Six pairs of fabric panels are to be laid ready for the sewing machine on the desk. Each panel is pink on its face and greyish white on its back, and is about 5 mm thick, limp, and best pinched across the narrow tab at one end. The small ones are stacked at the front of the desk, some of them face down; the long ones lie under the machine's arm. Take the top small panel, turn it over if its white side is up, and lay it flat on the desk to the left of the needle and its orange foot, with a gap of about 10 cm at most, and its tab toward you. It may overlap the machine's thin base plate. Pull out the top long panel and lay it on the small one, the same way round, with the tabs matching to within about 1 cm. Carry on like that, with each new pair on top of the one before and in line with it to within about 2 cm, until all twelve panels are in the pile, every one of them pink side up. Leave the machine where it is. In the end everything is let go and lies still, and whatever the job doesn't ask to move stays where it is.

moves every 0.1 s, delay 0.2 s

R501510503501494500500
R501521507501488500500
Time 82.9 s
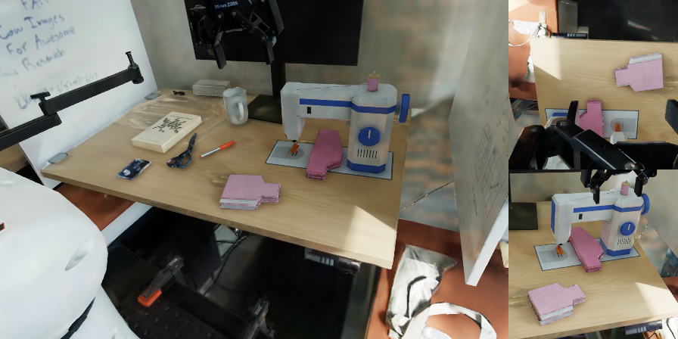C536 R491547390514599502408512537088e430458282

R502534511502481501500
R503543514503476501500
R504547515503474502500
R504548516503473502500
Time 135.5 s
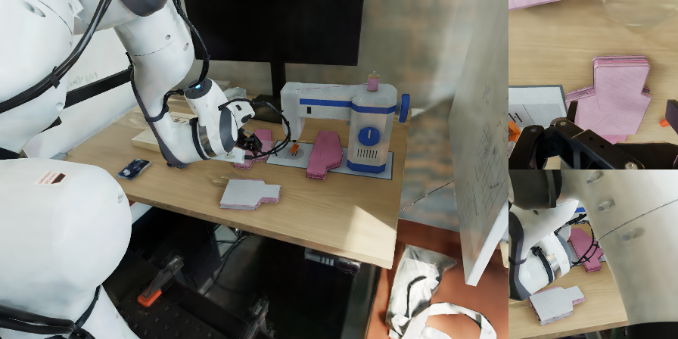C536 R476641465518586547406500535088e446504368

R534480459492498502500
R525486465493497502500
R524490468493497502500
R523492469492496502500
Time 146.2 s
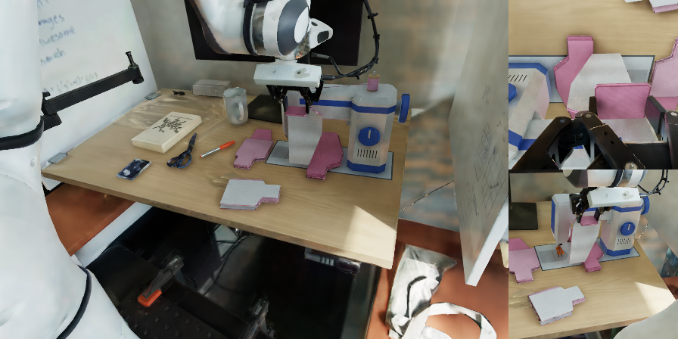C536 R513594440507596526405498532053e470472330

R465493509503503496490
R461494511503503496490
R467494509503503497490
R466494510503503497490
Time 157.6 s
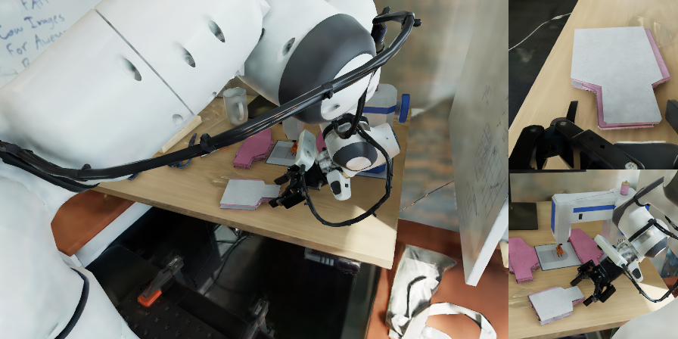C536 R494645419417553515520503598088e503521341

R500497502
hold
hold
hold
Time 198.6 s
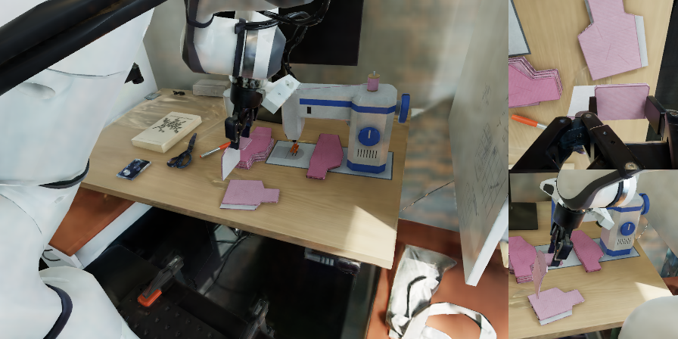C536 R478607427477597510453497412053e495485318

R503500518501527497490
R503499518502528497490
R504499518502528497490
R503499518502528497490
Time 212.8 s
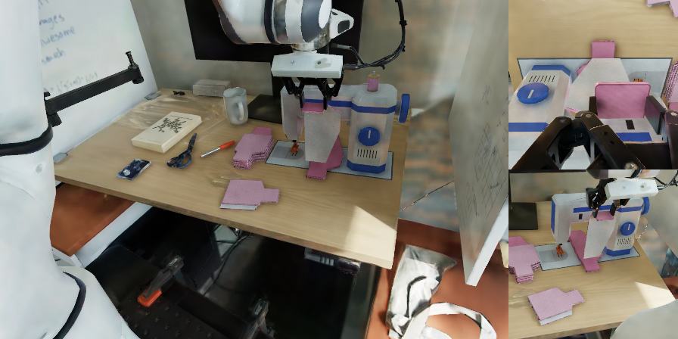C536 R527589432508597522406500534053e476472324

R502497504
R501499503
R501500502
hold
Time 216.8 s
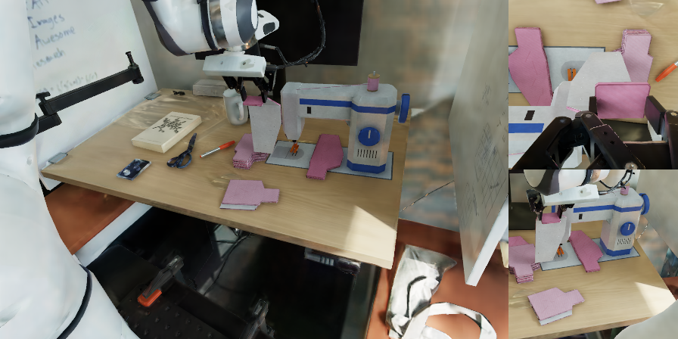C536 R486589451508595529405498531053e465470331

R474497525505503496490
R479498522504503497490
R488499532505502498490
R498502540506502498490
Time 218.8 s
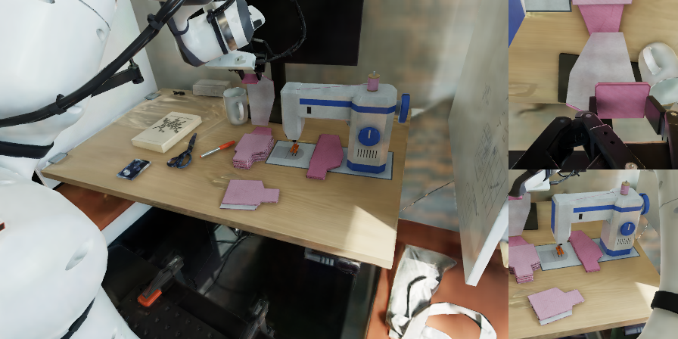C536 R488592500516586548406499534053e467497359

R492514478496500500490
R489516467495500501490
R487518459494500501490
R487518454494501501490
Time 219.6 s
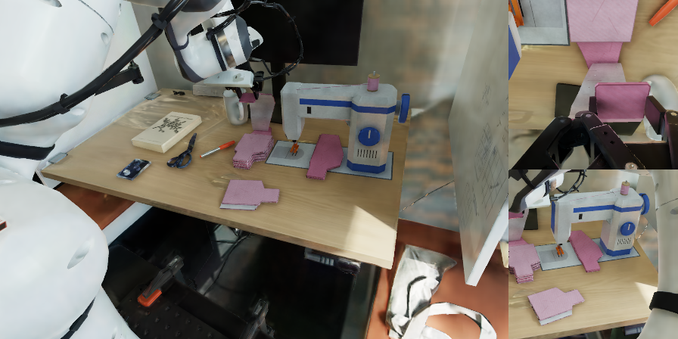C536 R483605489514591539405501532053e467497359

R488528458494503503490
R488528461495503503490
R488530464495503503490
R489532466496503503490
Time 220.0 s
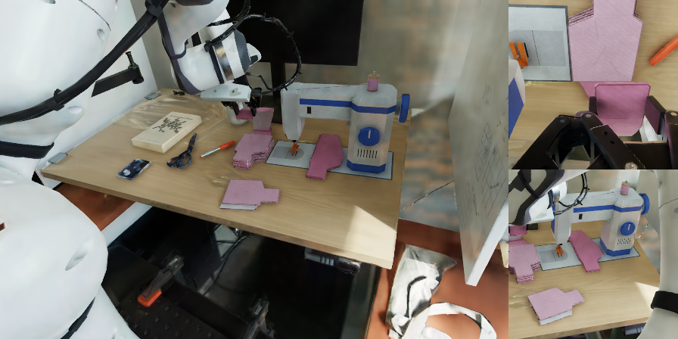C536 R479617477512595530405501532053e467496358

R490533470497502503490
R490533475498502502490
R491531481499502502490
R492527485
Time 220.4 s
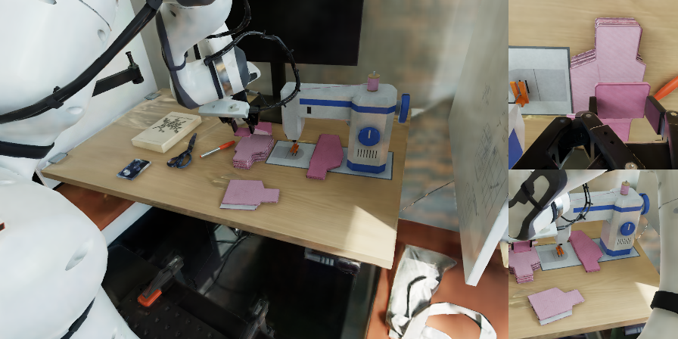C536 R477626468509596525405501532053e467497358

R493522489500502501490
R494513492
R495510494
R496509496502502500490
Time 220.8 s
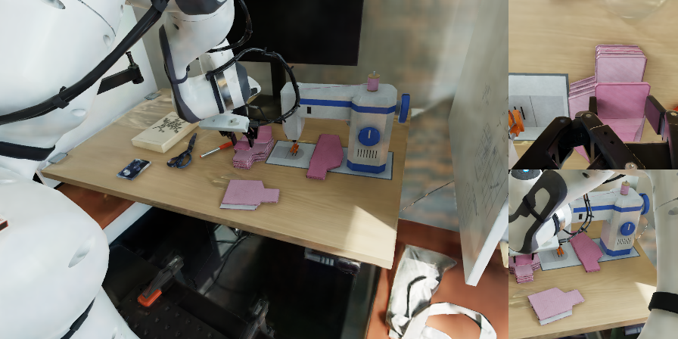C536 R476634464508597522405501532053e468499360

R496509496502502500490
R496510495502502500490
R496510495502502500490
R496510495502502500490
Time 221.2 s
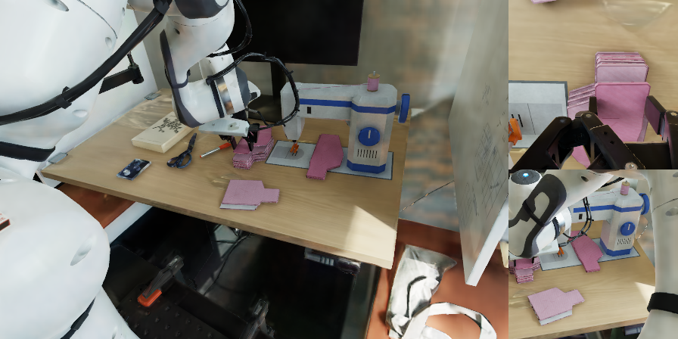C536 R476636464508597522405501532053e467500361

R496509495502502500490
R496506496502502500490
R496504497503502500490
R496502498503502501490
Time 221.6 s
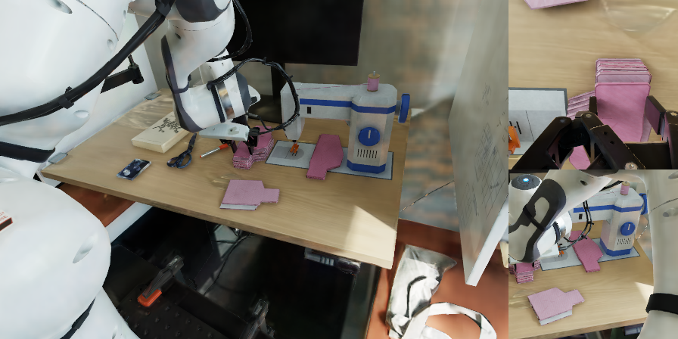C536 R475639463509597522405501532053e467502361

R496501497502502501490
R497500497
R497500497
R497500497
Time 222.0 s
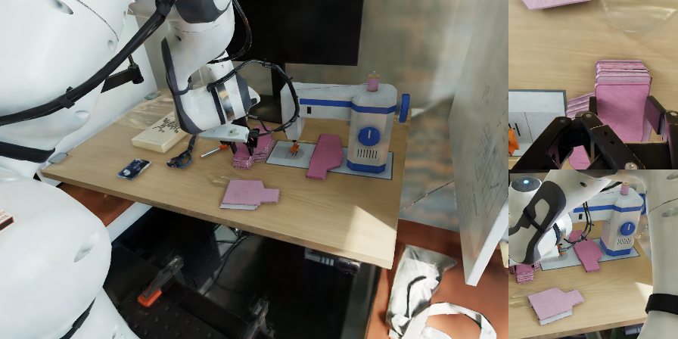C536 R475640463509597522405501532053e467502362

R498500497
R500499497
R500499497
R500499497
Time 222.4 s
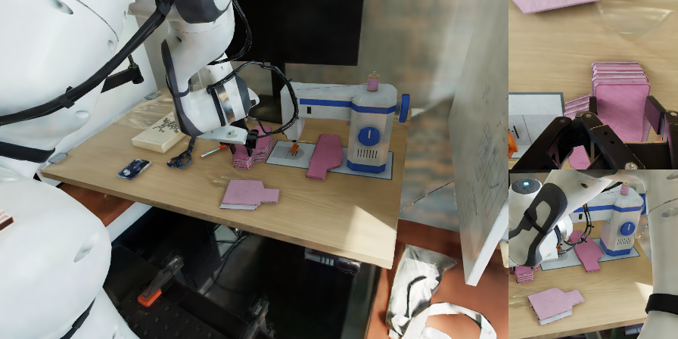C536 R474640463508597524406500533053e467502362

R500499497
R500499498
R500499498
hold
hold
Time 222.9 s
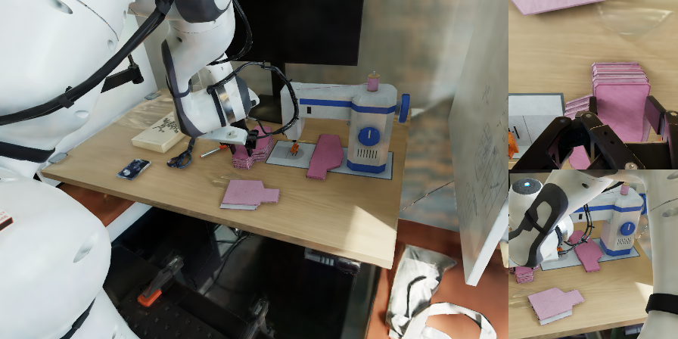C536 R474640462508597524406500534053e467502362

hold
hold
hold
R500499501500500500536
R500498501500500500536
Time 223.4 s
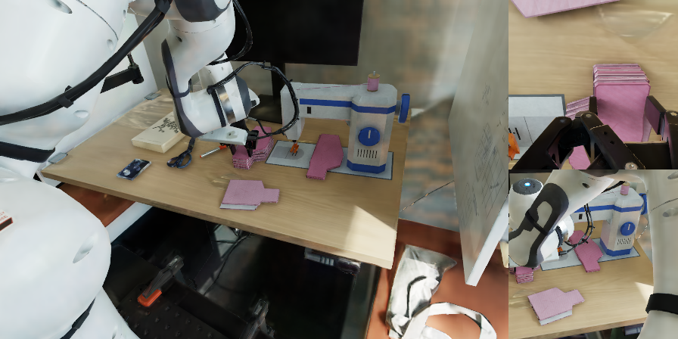C536 R474640462508597524406500534053e467501361

R500497501500500500536
R500497501500500500526
R498487496500494500516
R497478491500489500507
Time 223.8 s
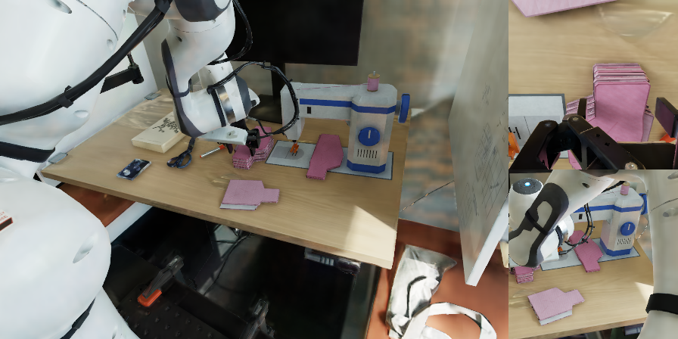C536 R474639462508597524406500534077e467501361

R500474483500482499500
R505473477499477499500
R510480472499474499500
R512487469499472499500
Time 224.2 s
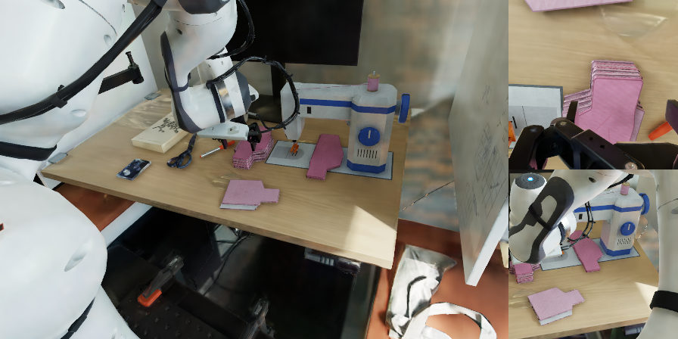C536 R474634460505597525402500521088e471497357

R514493468499472499500
R513495469499472500500
R512495471500471500500
R513495472500471500500
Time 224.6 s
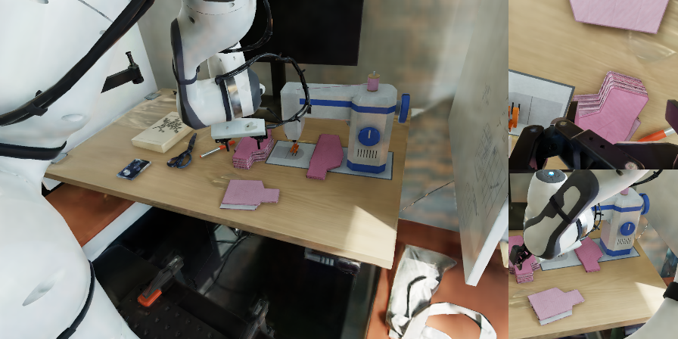C536 R478630451499597525400500495088e479493349

R513494472499472499500
R513495473499472499500
R513495474500472499500
R513496475500472500500
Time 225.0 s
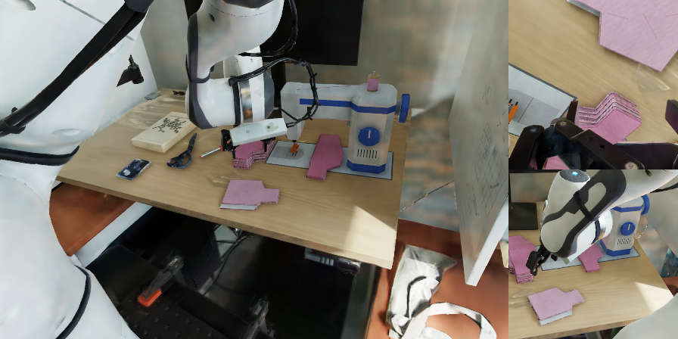C536 R482629443493597523404500471088e487492341

R513499477500472500500
R513502479500472501500
R511507483501472501500
R510510486501472501500
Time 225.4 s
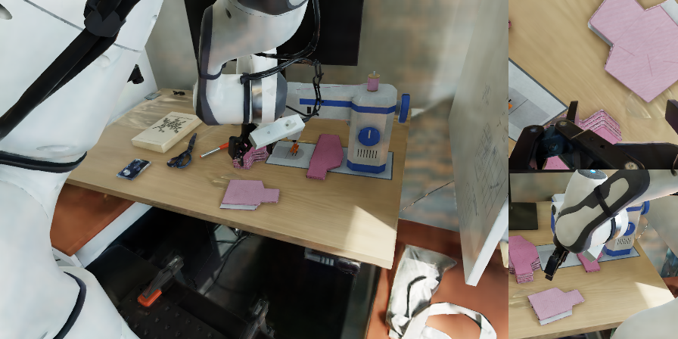C536 R486628433488597519415500447088e493491333

R510514489501472502500
R509516491501472502500
R510518494502472502500
R512519496502472502500
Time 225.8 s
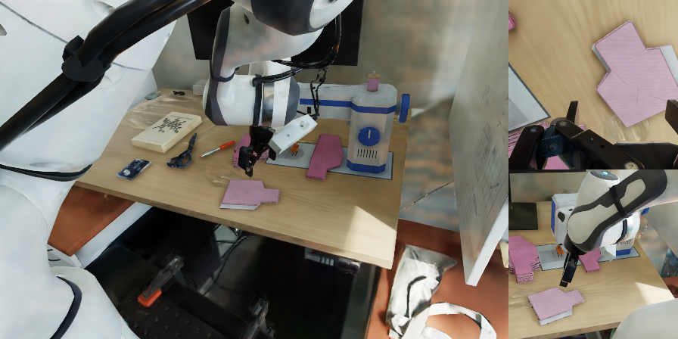C536 R489630426484598514433500426088e498493327

R512520497502473502500
R513520498502473502500
R512521498502474502500
R511521500502476502500
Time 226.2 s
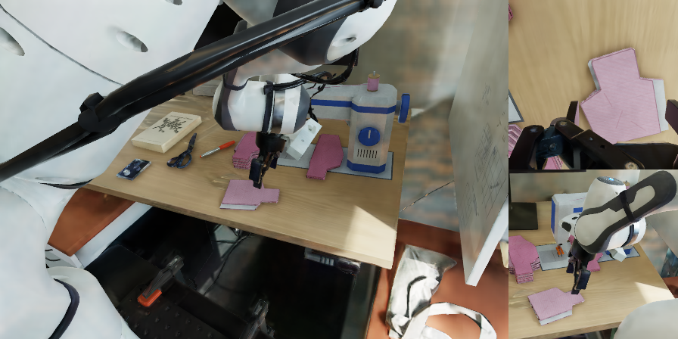C536 R492635420481598508456499410088e502498324

R509518503502482502500
R505517507502488502500
R503516509502493502500
R503516509502496501500
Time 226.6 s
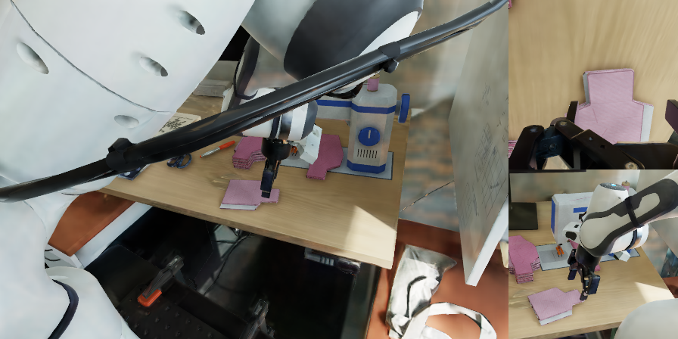C536 R494641417479598503478499403088e506503323

R503516509502497501500
R504517509501497501500
R505517510502497501500
R505517511
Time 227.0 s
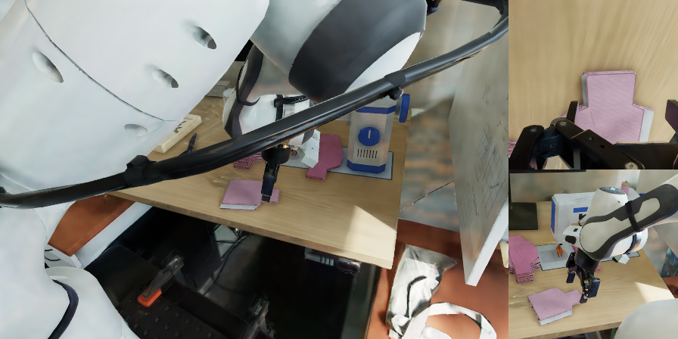C536 R493643416478598503480499402088e507505324

R505514511
R505512511
R505509511
R506508511
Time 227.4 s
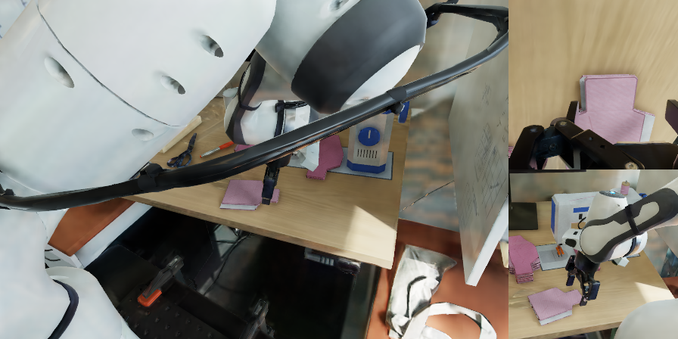C536 R493645416478597503481498402088e507507324

R506508511
R506508511
R504507510
R502505508
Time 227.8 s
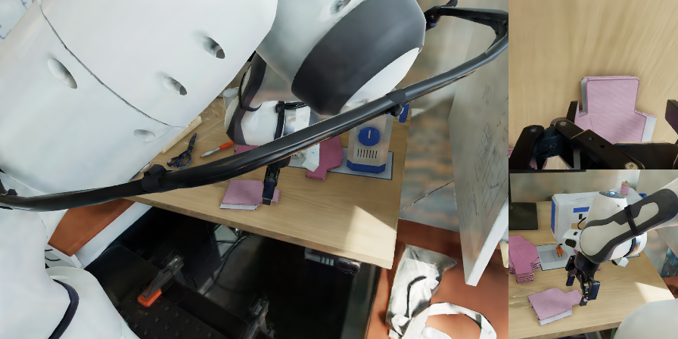C536 R494646417478598503482499402088e507508325

R500503506
R500501503
hold
hold
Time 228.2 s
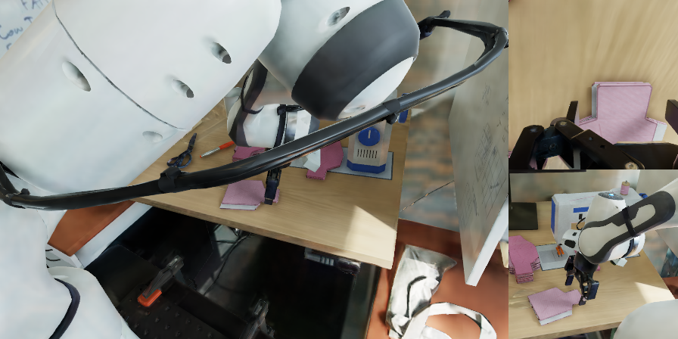C536 R494648419478597504483500401088e508510326

R499498499
R499498498
R499498498
R499498498
R499498498
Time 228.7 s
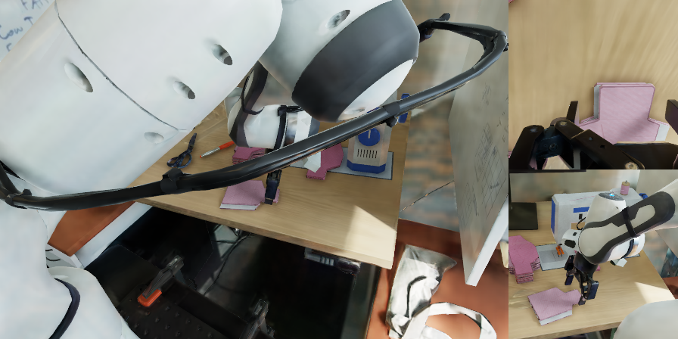C536 R494648420478597505482501402088e508510326

R500498498
R500498498
R500498498499500499494
R500498498499500499494
R500498498499500499487
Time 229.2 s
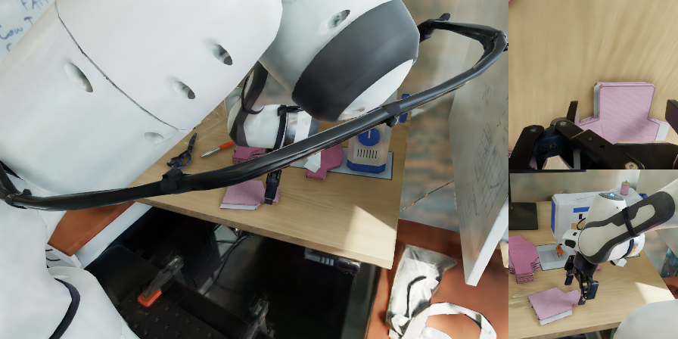C536 R494648420477597505482500402087e508510326

R500498498499500499492
R500499498499500499488
R500499499499500500494
R500500499499500500462
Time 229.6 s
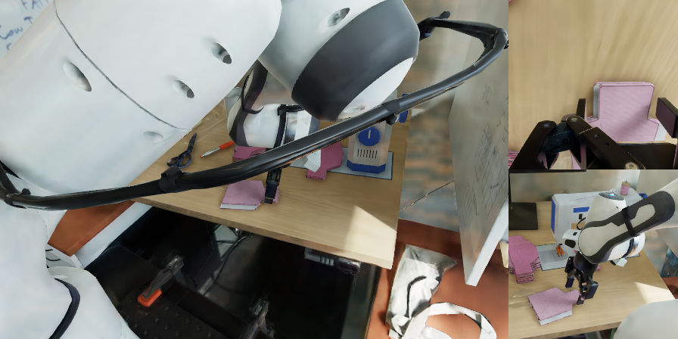C536 R494648419478597504482500402073e508510326

R501500499499500500467
R500501499499500500470
R501501499499500500480
R501501499499500500483
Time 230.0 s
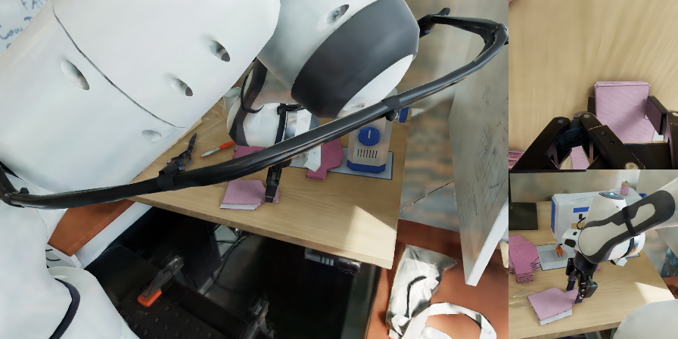C536 R494647419478597504482500402053e507509326

R501501499499500500483
R501501499500500500483
hold
R500496499
R500491500
R497478500
R493466501
R486450501
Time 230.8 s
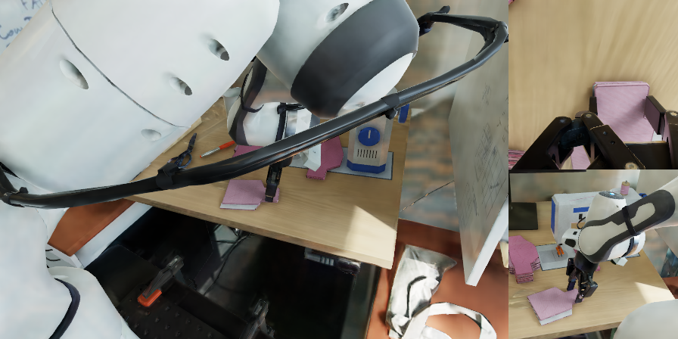C536 R494646419478597504482500402053e507507326

R481440500
R478434499
R477432497
R477433496
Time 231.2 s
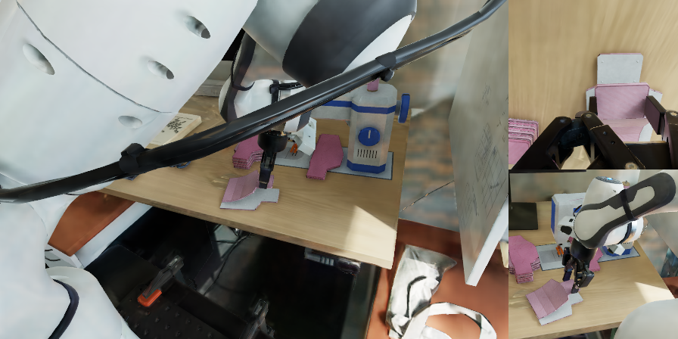C536 R489632422477597505482500402053e503499324

R478435496
R482443495
R486450496
R494467495
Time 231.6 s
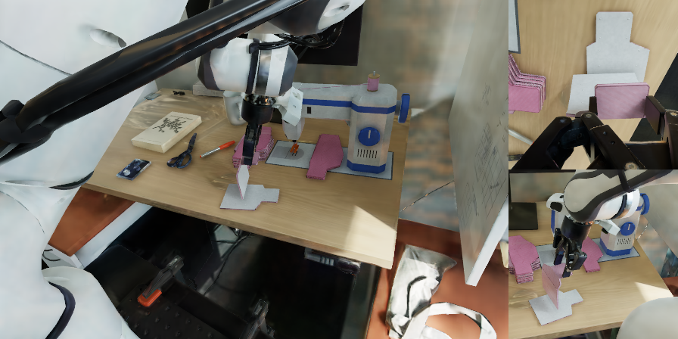C536 R481613423477597504483500401053e497488319

R499481496
R503491496
R503495498
R503495499
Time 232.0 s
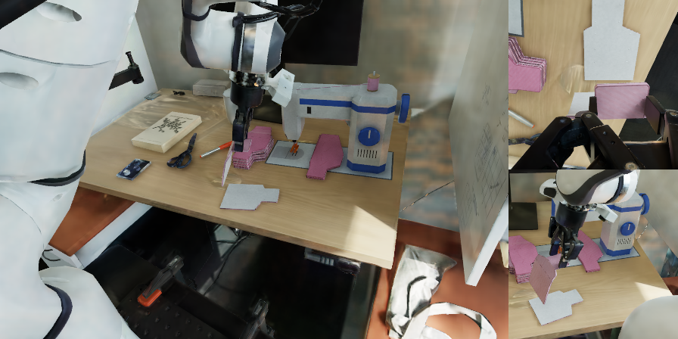C536 R479606422478598503483499401053e493483317

R504494501
R503494501
R501495501
R500498501
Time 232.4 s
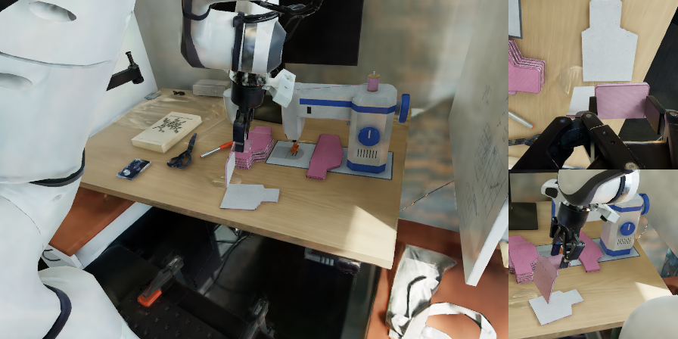C536 R480605422478597504483500402053e493482316

hold
hold
hold
hold
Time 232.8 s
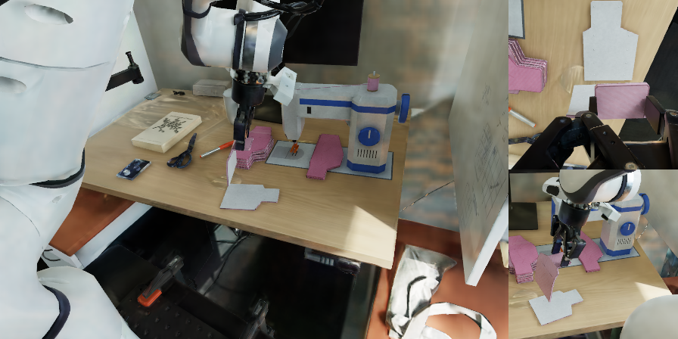C536 R480604422478597504482500402053e493482315

hold
R499500505500506500490
R498500509500512500490
R498500514500519500490
R498500519501523500490
R499501521501525499490
R501501521501527499490
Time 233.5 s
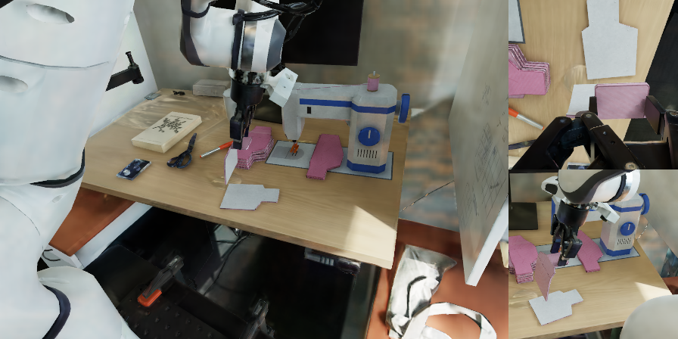C536 R478604424477597507468499405053e493482316

R502501521501527498490
R503500521501528498490
R503500520501528498490
R503500520501528498490
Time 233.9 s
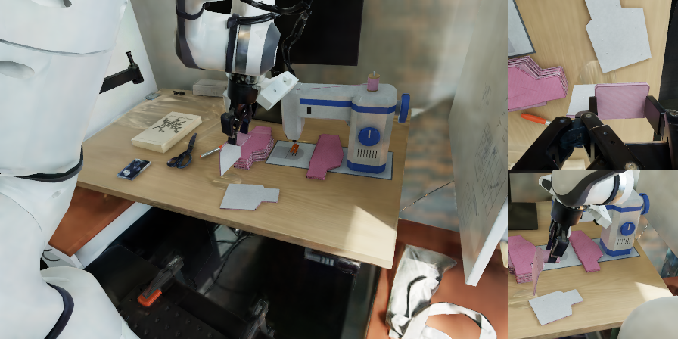C536 R477604430478597513444498417053e490481320

R504500519501528497490
R503500519501527497490
R503499519501527497490
R503499519501528498490
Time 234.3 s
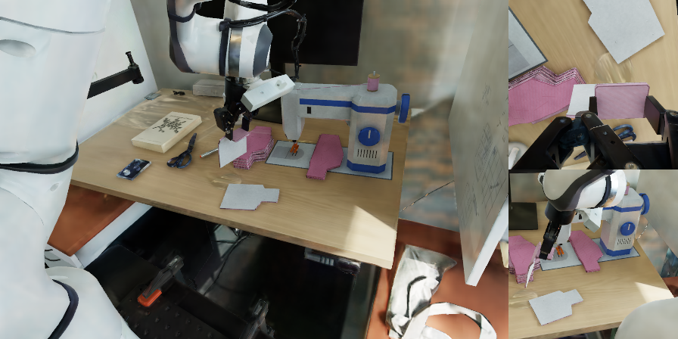C536 R476605435481597518426498433053e487479324

R503498519501528498490
R504498520501528498490
R505498525502528498490
R506499530502528498490
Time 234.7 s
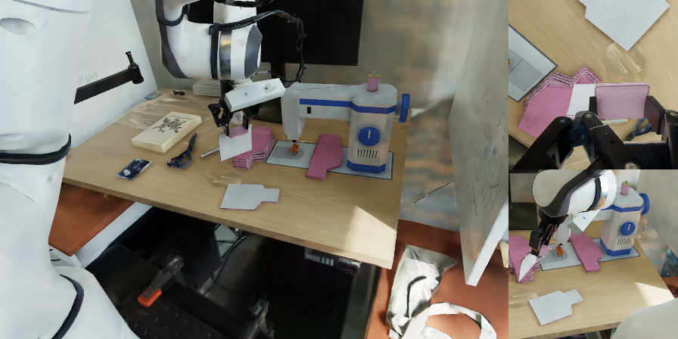C536 R475605440487597522410498456053e481478328

R508501538503527498490
R510503544504527498490
R512505549505525498490
R513508553505523499490
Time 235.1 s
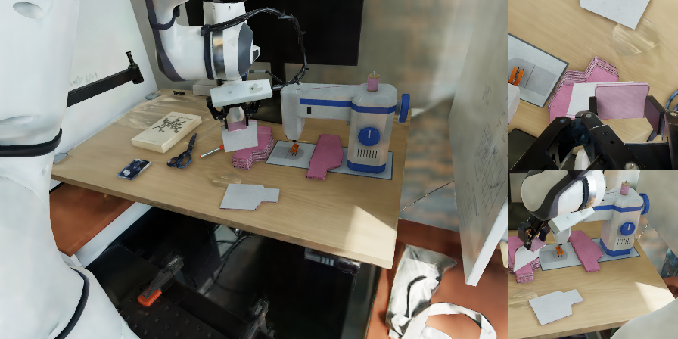C536 R476604449495596526401499487053e475478336

R512511549505518499490
R512516550505517499490
R513519552505516499490
R514520553505516499490
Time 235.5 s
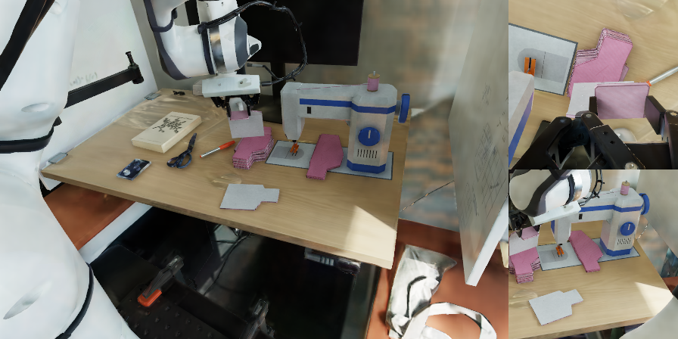C536 R478603462502595530400500509053e470482343

R514520556505516498490
R514520556504517498490
R513520552504516497490
R505526525500510498490
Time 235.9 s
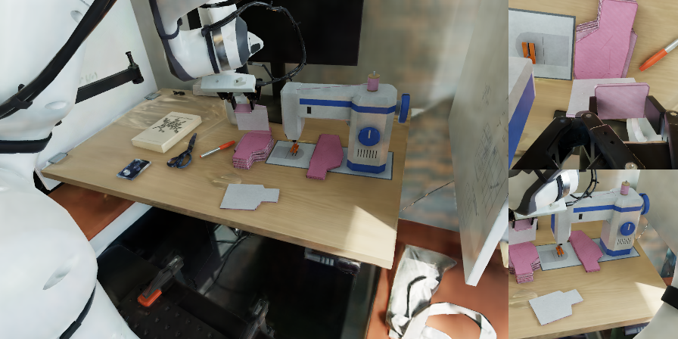C536 R481605476508594535404498526053e468488351

R499532497497505498490
R496534477495502499490
R495538469493501499490
R493541466493500500490
